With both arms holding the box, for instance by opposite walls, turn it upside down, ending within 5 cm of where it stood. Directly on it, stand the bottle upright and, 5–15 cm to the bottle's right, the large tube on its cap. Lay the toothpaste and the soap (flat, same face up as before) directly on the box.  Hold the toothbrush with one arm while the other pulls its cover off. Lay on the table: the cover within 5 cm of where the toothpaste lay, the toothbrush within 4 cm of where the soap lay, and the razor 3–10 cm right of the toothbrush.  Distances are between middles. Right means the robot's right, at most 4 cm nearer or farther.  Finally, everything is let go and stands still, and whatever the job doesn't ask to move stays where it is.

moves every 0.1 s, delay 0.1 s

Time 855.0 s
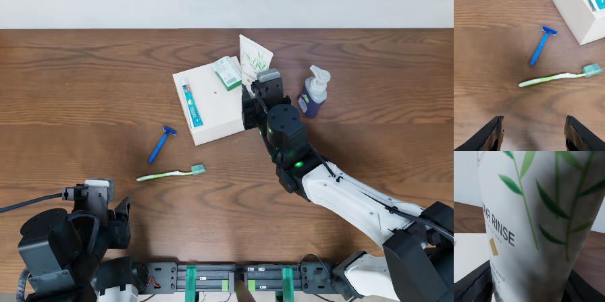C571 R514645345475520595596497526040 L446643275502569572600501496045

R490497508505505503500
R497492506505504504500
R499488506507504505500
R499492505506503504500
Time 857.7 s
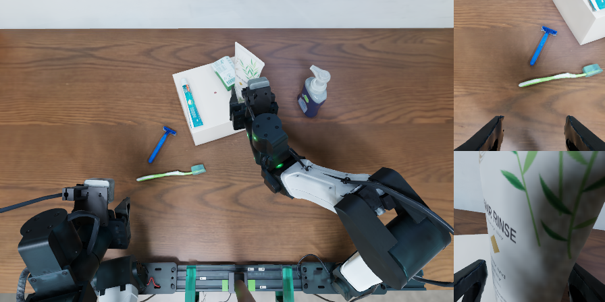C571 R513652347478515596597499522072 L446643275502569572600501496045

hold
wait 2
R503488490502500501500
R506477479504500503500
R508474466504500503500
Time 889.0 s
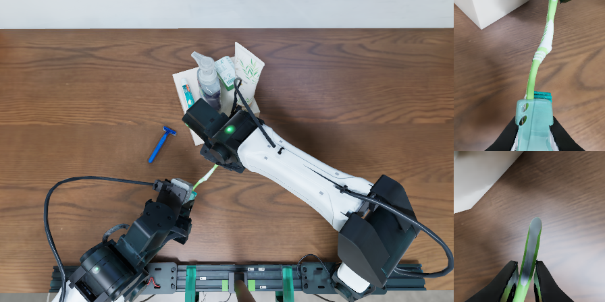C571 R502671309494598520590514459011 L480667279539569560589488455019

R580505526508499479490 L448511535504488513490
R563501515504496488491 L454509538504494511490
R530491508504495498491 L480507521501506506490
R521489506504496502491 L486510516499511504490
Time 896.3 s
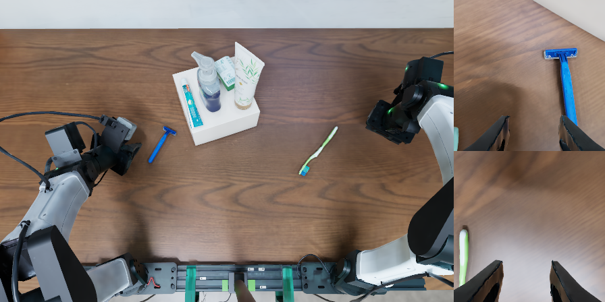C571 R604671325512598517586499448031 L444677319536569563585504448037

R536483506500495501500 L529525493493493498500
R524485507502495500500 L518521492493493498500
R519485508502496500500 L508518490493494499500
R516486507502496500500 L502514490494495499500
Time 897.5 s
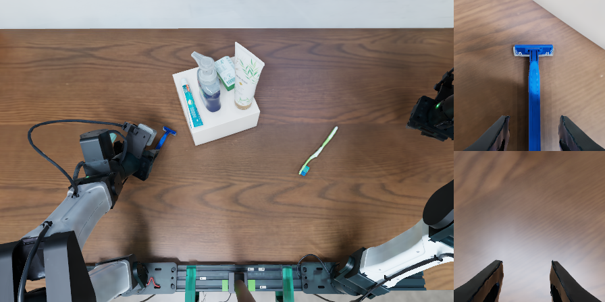C571 R622667324508599513588499452031 L451684317532572561588500453037

R506491506
R504491507
R502492507
R502492507
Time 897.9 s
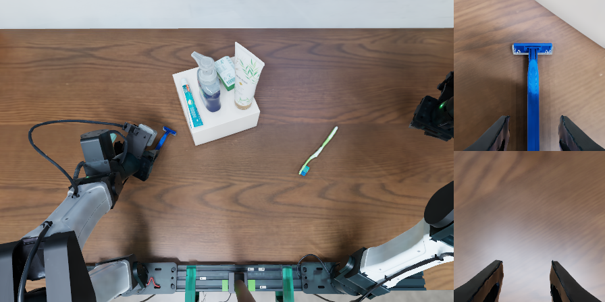C571 R623666324508599513588499452031 L451684317532573561588500453037

R502492506
R502492506
R502493505
R501496503
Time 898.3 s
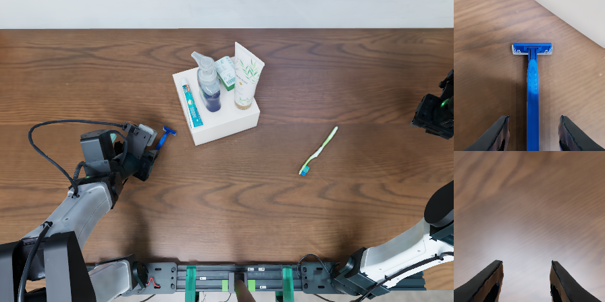C571 R623665326509598515588500453031 L451684317532572561588500453037

R500498501
hold
hold
L503505506
L506511511501501500500
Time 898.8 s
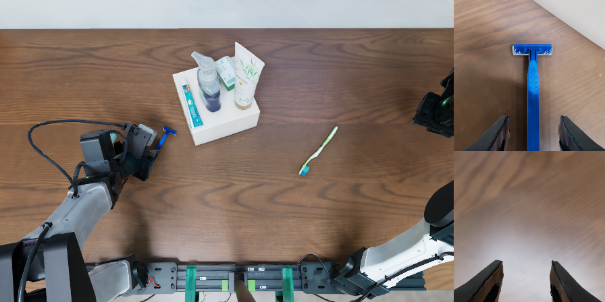C571 R623664326509598516588500453031 L452683318533571562588501452037

L507517515
L507523514
L506522515
L505519516
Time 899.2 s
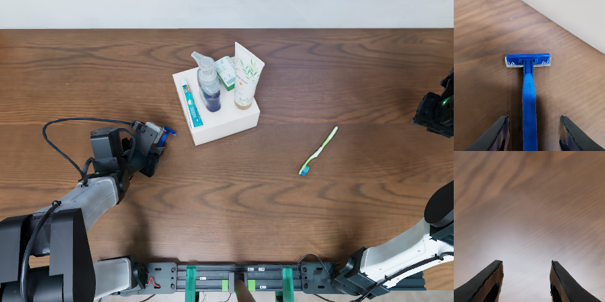C571 R623664326509598516588500453031 L455690321534572561587501451037

L502511514
L499503512
L497500511501498500494
L497500510501498500494
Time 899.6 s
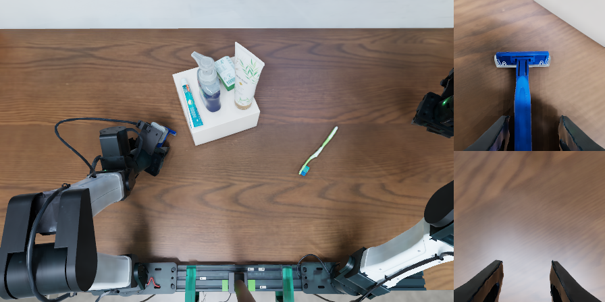C571 R623664326509598516588500453031 L456692322534572561587500451034

L498499510501499500488
L498499509501499500488
L498500507501499500488
L498500504501499500488
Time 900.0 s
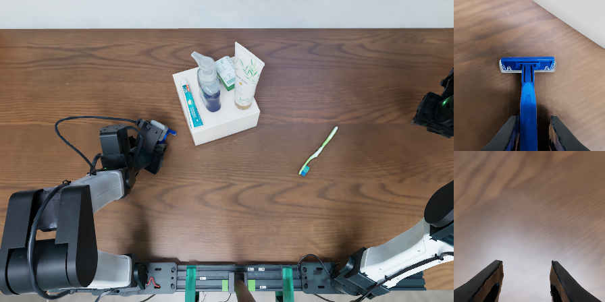C571 R623664326509598516588500453031 L456692324533572561588500452018

L499500502500499500489
L499500501500500500491
L499500501500500500494
L499500500500500500494
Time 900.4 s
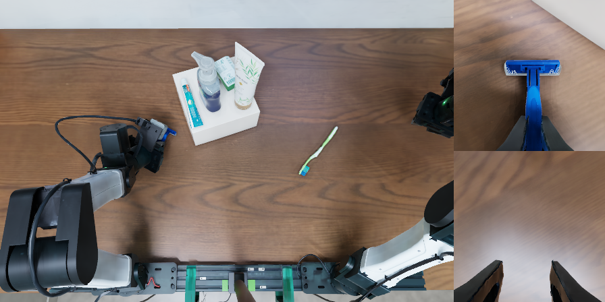C571 R623664326509598516588500453031 L456692324533571562588500452010

L500500500500500500495
L500500500500500500495
L500489489501500500504
L500478479
L507469468
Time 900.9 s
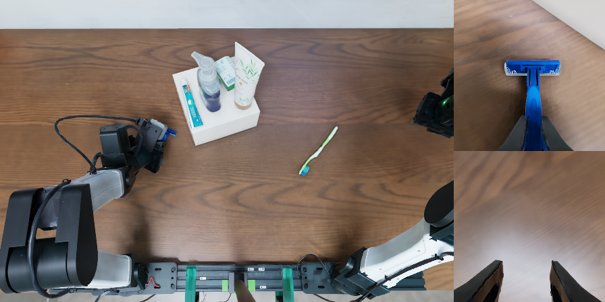C571 R623664326509598516588500453031 L456688321533572561588500452010

L512466464503502501500
L520475464502502500500
L527482466501503500500
L529489466499503500500
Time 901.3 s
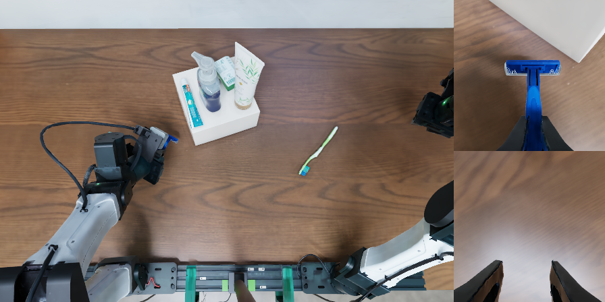C571 R623664326509598516588500453031 L462679312535570562586502449010

L530491468498502500500
L530492471498501500500
L530493472498500499500
L517498480
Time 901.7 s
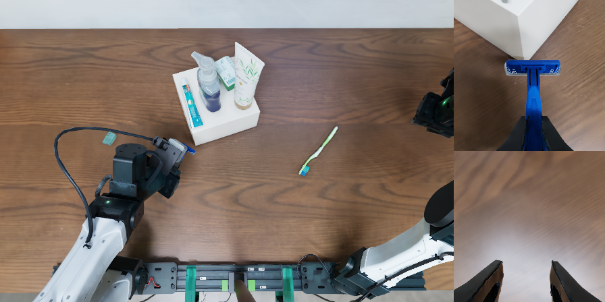C571 R623664326509598516588500453031 L475673302540570559582501443010

L518500483498497500500
L524501483498498501500
L532498481498500500500
L520496489
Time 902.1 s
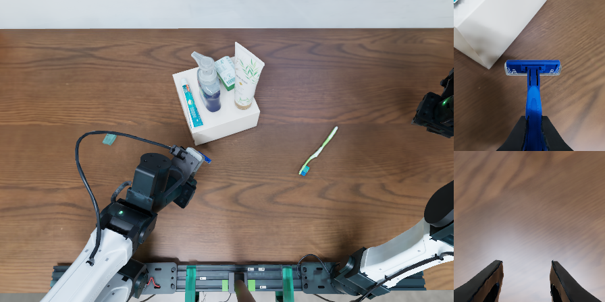C571 R623664326509598516588500453031 L484673296542572555579501439010

L521493495501497499500
L529490498502498499500
L538489498502500499500
L527490501
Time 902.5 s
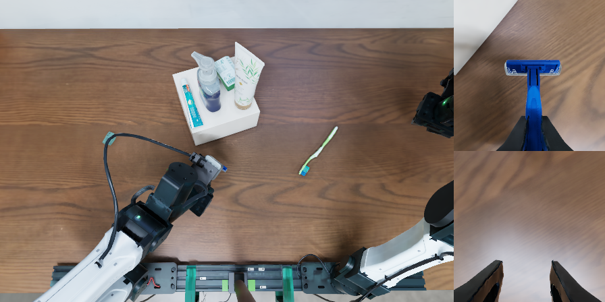C571 R623664326509598516588500453031 L494672293543573553577501436010

L527491504502498499500
L532492505503499498500
L540492505503501498500
L528493504
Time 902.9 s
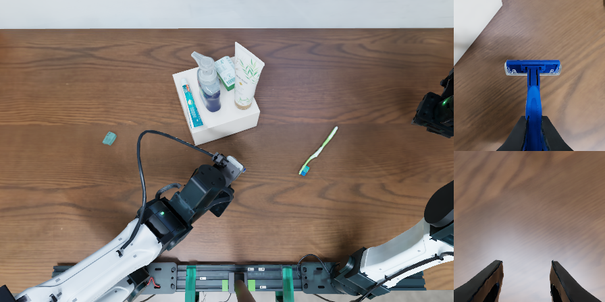C571 R623664326508598516588500453031 L507671293545572552575501434010

L529493505502500499500
L534493506502501498500
L542493506503503498500
L530495504502502498500
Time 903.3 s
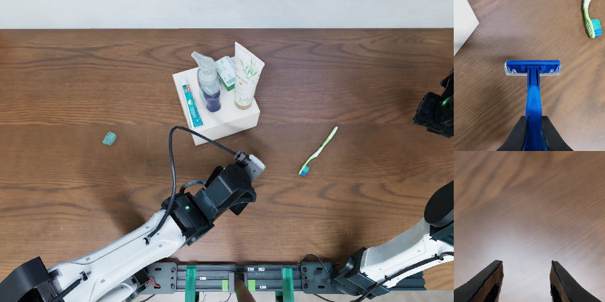C571 R623664326508598516588500453031 L517671294547572552573501432010

L530495504502501498500
L534494505502502498500
L543493505502503498500
L531494504502502498500
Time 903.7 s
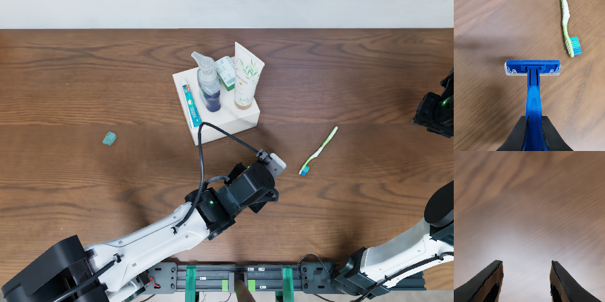C571 R623664326508598516588500453031 L530671295550571550570501428010

L532494504502502498500
L535495504502502499500
L543494504502503498500
L531495502502502499500
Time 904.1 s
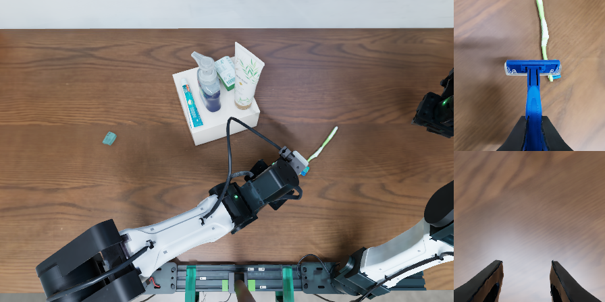C571 R623664326508598516588500453031 L542670297553570548567501426010

L531496503502502499500
L535496503502503499500
L542497503502504499500
L530498501501503500500
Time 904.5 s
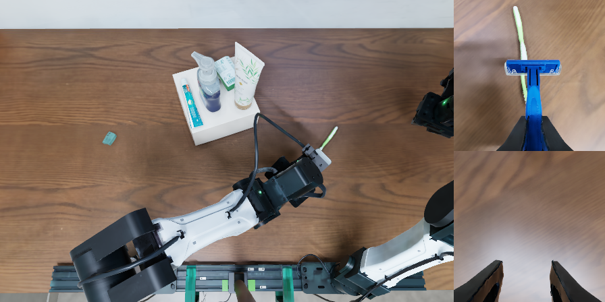C571 R623664326508598516588500453031 L552670298555568547565500424010

L530498501501503500500
L534497502501504500500
L543497502502505499500
L531499500502504500500
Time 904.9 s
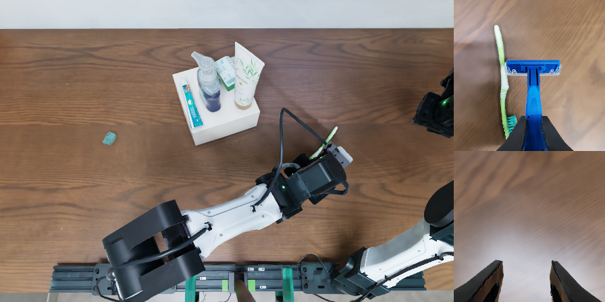C571 R623664326508598516588500453031 L565669299558567546562500422010

L530502503501503500500
L533503508
L540504512
L528504507
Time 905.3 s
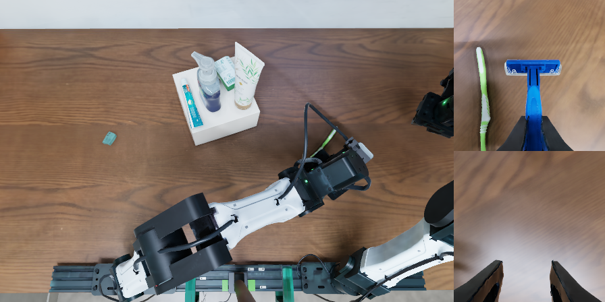C571 R623664326508598516588500453031 L575670303558567545561500421010

L523508513500499502500
L521511522499496503500
L523514531499493502500
L514512524500494502500
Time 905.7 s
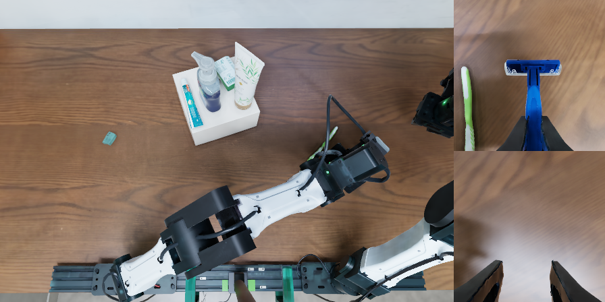C571 R623664326508598516588500453031 L585674308556570545562501422010

L506517528500492501500
L502520531500490501500
L501523533499489502500
L498523527499491503500
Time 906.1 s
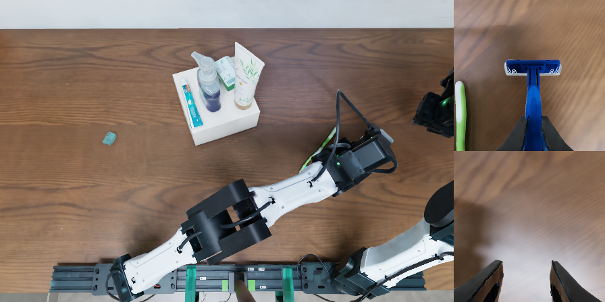C571 R623664326508598516588500453031 L588681315551571548568501426010

L497520519500494501500
L497516512500496500500
L497515509501497499500
L496517508500497500500
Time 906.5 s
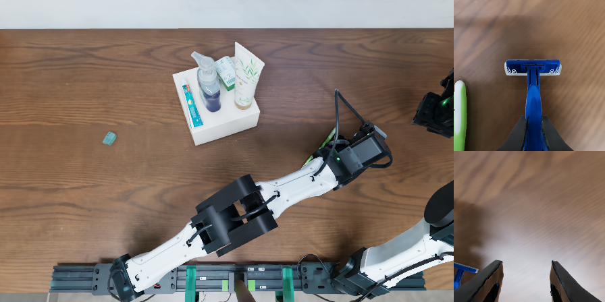C571 R623664326508598516588500453031 L589684317551571549569500428010

L493519507500497502500
L491523506499497503500
L491523506499497503500
L491522506499497503500
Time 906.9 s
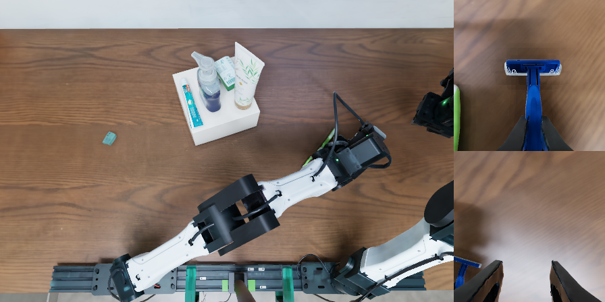C571 R623664326508598516588500453031 L589687317551570549569500428010

L491522506500497503500
L491519506500497503500
L490517506500497503500
L490515505499497503500
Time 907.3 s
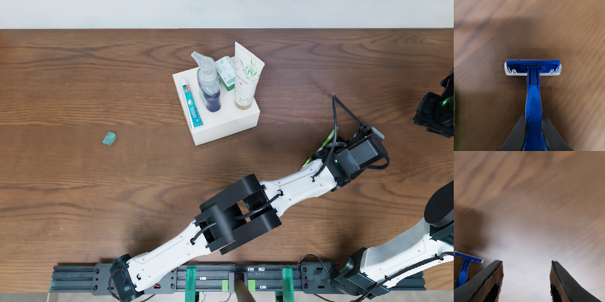C571 R623664326508598516588500453031 L590689318551570550570500428010

L490515505499498503500
L490515505499498503500
L490515505499498503500
L491513504499498503500
L494509502
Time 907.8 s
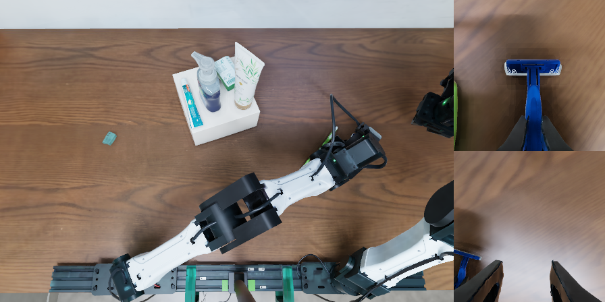C571 R623664326508598516588500453031 L588691319549571550571501429010

L498503500
L499502499
L498502500
L499501500
L499502499
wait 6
L499501499500500500522
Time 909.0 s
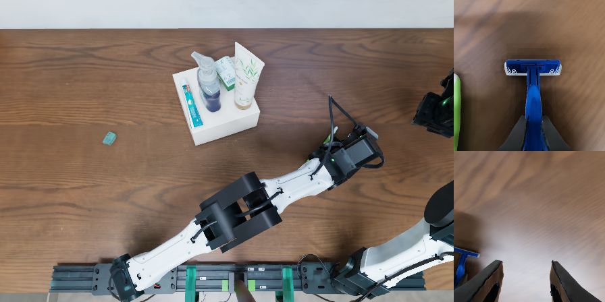C571 R623664326508598516588500453031 L587692319548571551571501430014

L499501500500500500522
L500501498500501500514
L502501495
L502502495
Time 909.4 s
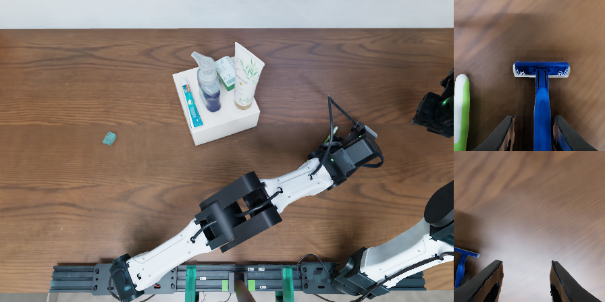C571 R623664326508598516588500453031 L587692320547571553573503431029

L502501495
L505477498500502497500
L510451500502502494500
L510437501502502493500
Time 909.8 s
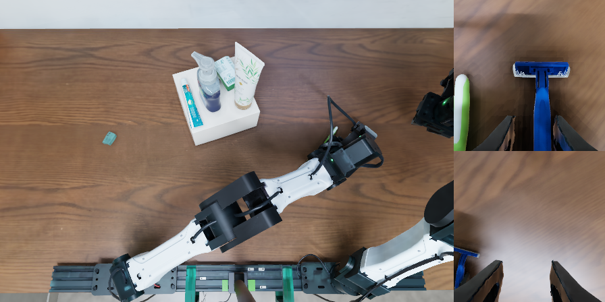C571 R623664326508598516588500453031 L586692320547572551572503431029

L512423503504501491500
L516424506506500489500
L518427509508500487500
L513428506507500489500
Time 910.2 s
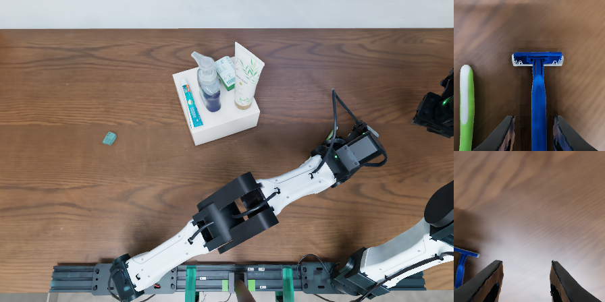C571 R623664326508598516588500453031 L585686318546575549571502430029

L507430503505500491500
L506431501505500492500
L508431501506500490500
L508435501506500490500
